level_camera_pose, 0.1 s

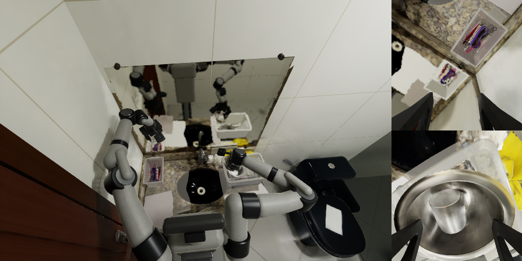R 217 938 482, 2 99 11, 37 -11 92, 76. L -242 765 553, 0 100 0, -77 0 -64, 48. Camera 1182, -1 79 62, 100 2 0
R554735371502599511537489592076 L439691388500600500423500436048

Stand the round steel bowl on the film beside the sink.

R547734370501599513526488596088
